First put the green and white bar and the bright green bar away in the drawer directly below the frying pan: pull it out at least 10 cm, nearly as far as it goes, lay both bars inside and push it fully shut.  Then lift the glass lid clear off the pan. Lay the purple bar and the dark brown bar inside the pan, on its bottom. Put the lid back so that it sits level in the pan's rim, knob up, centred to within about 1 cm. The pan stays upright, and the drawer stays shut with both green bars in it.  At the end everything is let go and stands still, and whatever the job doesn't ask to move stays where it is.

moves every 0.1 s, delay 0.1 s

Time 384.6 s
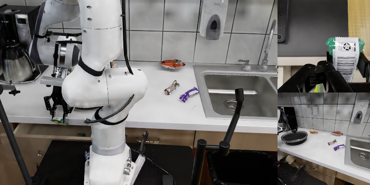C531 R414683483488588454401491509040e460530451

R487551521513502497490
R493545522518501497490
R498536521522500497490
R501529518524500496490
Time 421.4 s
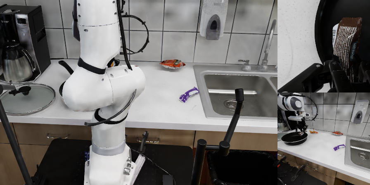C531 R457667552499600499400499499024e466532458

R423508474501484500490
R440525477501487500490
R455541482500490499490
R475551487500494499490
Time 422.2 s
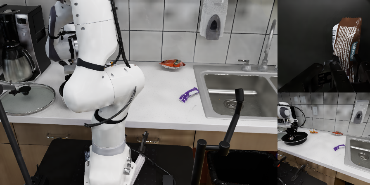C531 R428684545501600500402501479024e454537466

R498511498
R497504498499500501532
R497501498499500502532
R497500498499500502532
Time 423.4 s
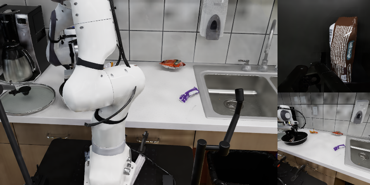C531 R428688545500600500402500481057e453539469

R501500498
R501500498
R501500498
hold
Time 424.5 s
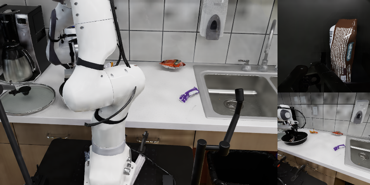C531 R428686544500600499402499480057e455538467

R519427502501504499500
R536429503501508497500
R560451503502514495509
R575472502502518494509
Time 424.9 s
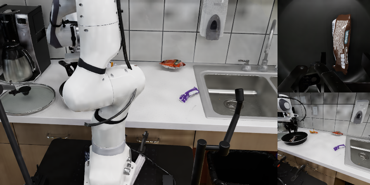C531 R432667545499600499402499483057e462532457

R584490501501521493513
R586500500501521493506
R585502501501521493511
R583501502502521493506
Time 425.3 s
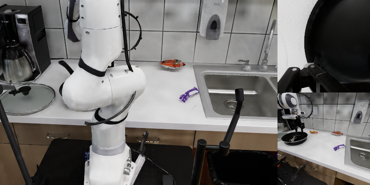C531 R457663546504600498400504501072e469529452

R582500504503521494509
R581499505503521494500
R581500506504521495508
R582501508504521495500
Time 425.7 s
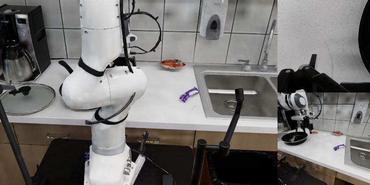C531 R482664546508600497403509522082e473529453

R583502511504520496505
R584503514504519497500
R585505516504518499500
R585506517504517500500
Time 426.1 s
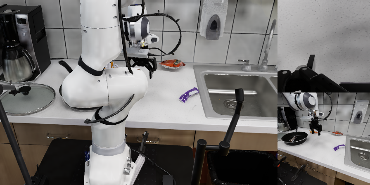C531 R507664545508600497409509541087e477530454

R586507517503516501500
R587507517503516501500
R588508517502516502500
R588508516501516502500
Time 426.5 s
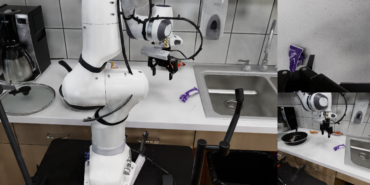C531 R532665547504600500418503557087e481533461

R584516515500515502500e528530545
R580523514499514502500e531534546
R561531513499510502500
R544537513498507501500
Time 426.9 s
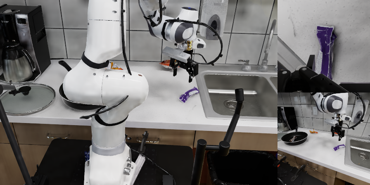C531 R556668547500600501428499570087e488539471

R525533513498504500500
R514527513
R508518512
R507511510
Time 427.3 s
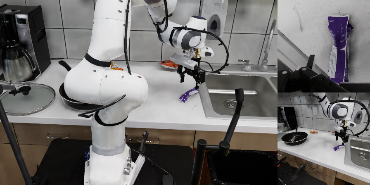C531 R563678548498600499432499573087e493546479

R508505508
R509502507
R509500507
R508500507
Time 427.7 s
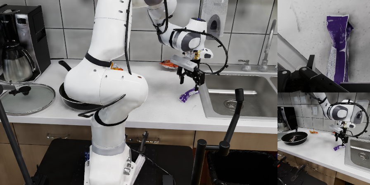C531 R563679549498600499432499573087e494547481

R506501506
R504502504
R503502503
R502501501
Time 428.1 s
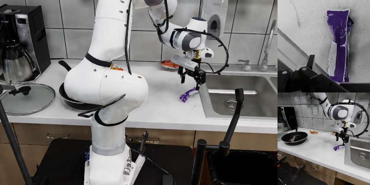C531 R564679550499600500432500573087e494548481

hold
hold
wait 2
R500508498500499500490
R500517498500497500490
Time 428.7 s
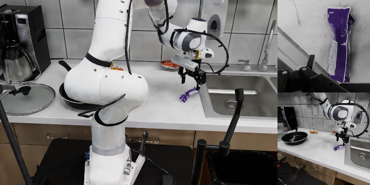C531 R565680550500600500432500573086e495549482

R500523497500497500489
R500526496
R499523496
R499518497
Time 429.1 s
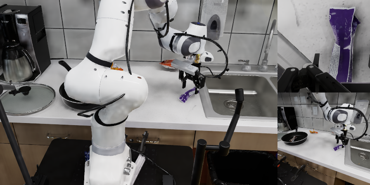C531 R565685550500600500431500572074e496551484

R499511498
R499507499
R499503500
hold
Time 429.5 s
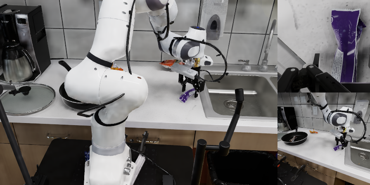C531 R565689549500600499430501572074e497553485

R499501500501499501460
R499501500501499501460
R500501499500499500460
R500500499500499500460
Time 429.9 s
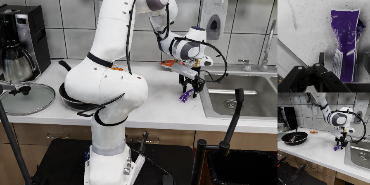C531 R565689549500600500430500572056e497553485

R499500499500499500460
R499500499500499500460
R499490499500500500470
R499480499500500500474
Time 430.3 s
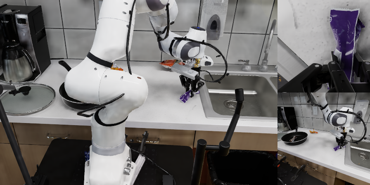C531 R565689549500600500429500571027e497553485

R499463499500500500474
R499449498500500500474
R497447495
R495451493
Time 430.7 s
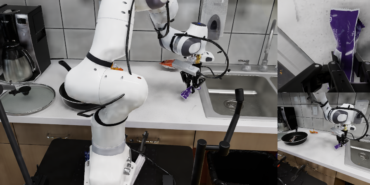C531 R566682551500600503429499570027e496550483

R493463491497501501490
R493474490496502501490
R493483489496502501490
R494487489496502500490
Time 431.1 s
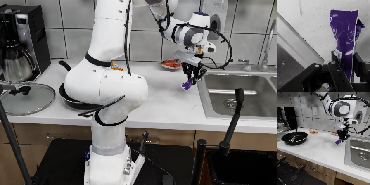C531 R566672552500600504428497569027e494546478

R494490489496502500490
R494491489496502500490
R494492489496503500490
R494492489496503500490
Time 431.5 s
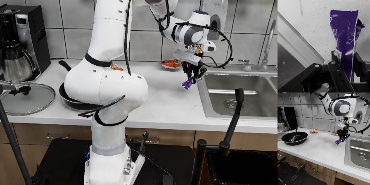C531 R566672552500600503428498569027e494545478

R494492489496502501490
R494493491497502501490
R496495494
R498497497
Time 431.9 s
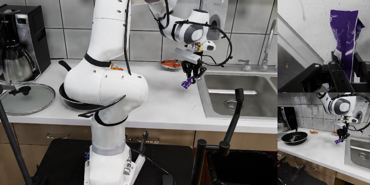C531 R565670550500600500429499571027e493544477

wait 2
R501502501
R501502501
R501501501
R501501501
R501501501
R501501501
R501501501
R501501501
R501501501
R501501501
R501501501
R501501501
R501501501
R501501501
R501501501
R501501501
R502500502
R502500502
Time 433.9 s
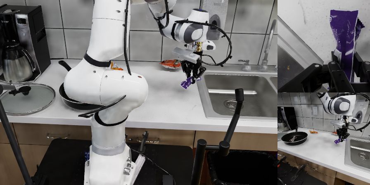C531 R564670549499600500430500571027e493544476

R502500502
R501500502
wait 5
R488499499500497500490
R475499499500494500490
R452497498500488500490
R432495496501484500490
R418492494502481500490
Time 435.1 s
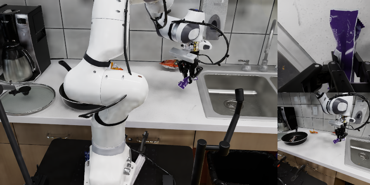C531 R558670551500600498426501567027e491543476

R411489491502479500490
R409488488503479500490
R410488486503479501490
R412489485503480501490
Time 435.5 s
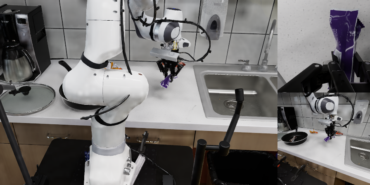C531 R534670552500600498413501550027e483538470

R413489485502480501490
R414490485502480500490
R414491486502481500490
R415493487502481500490
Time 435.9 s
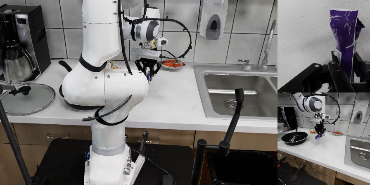C531 R511668552500600498405500532027e478533463

R416494488502481500490
R418495488502481500490
R418495488502481500490
R419496489502481500490
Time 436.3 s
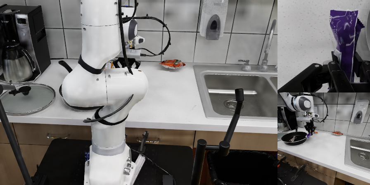C531 R482667551499600498400500509027e473531458

R420496489502481500490
R427506490502483500490
R433515490502484500490
R452532492502488500490
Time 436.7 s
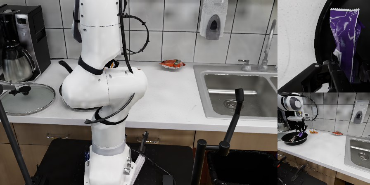C531 R457667550499600498401499489027e468531458

R467546493502492499490
R484551495501496499490
R493550496
R497539497
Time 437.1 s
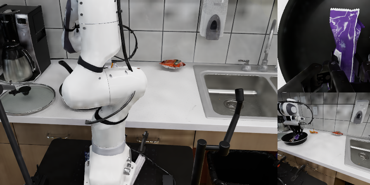C531 R446679548500600499402500480027e464534464

R497528498
R496516500
R496509501
R495503501501500502530
